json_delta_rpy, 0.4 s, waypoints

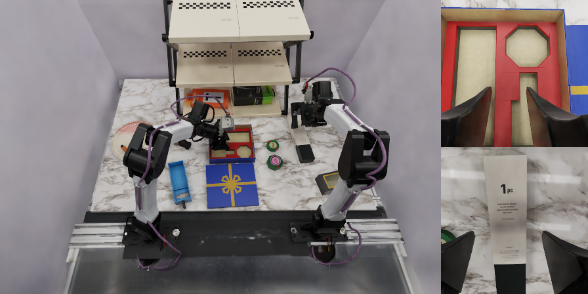R 425 -305 83, 51 4 -86, 9 -100 1, 82. L 360 17 49, 1 -86 -52, -100 -3 2, 42. Camera -179 54 929, 51 -1 -86, -1 -100 0

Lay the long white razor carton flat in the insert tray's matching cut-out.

{"right": {"position": {"x": 0.2, "y": 1.8, "z": -7.3}, "rotation": {"roll": -0.1, "pitch": 1.7, "yaw": 1.1}, "grip": 0.99}, "left": {"position": {"x": 3.0, "y": -3.2, "z": 10.3}, "rotation": {"roll": -1.6, "pitch": -1.1, "yaw": -0.6}, "grip": 0.49}}
